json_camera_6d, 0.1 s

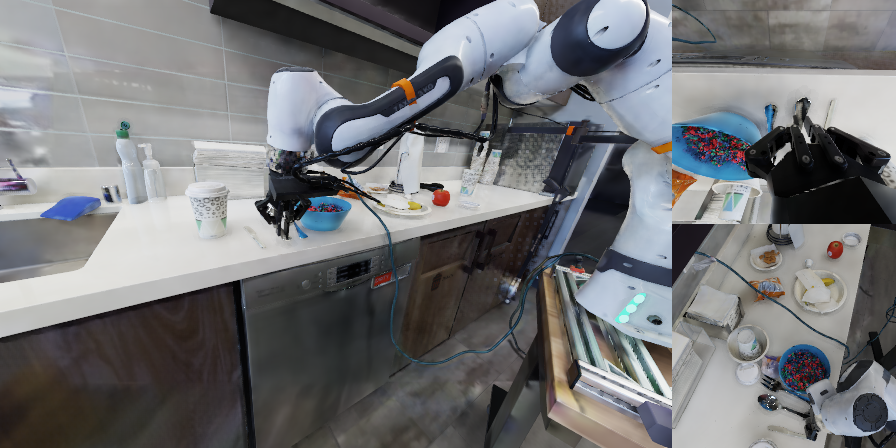R -136 15 584, -19 81 56, -85 15 -50, 17. Camera 259, 8 -93 -36
{"arm": {"position": [-0.136, 0.015, 0.584], "rotation": [0.487, 0.572, -0.660, -0.852, 0.147, -0.502], "gripper": 0.017}}

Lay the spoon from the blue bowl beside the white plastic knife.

{"arm": {"position": [-0.149, 0.020, 0.583], "rotation": [0.500, 0.582, -0.642, -0.838, 0.136, -0.529], "gripper": 0.000}}
